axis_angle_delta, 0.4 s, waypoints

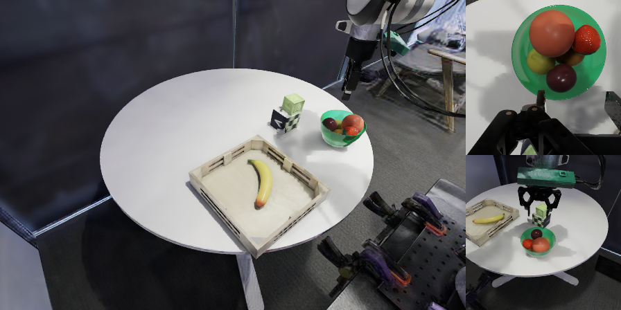R 536 -230 189, -7 6 -100, -55 83 8, 66. Camera 216 478 597, 55 -44 -71, -61 -79 1

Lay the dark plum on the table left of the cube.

position: 1.1 0.1 -2.8; rotation: 0.51 -0.06 0.86 3.3; gripper: 6.6
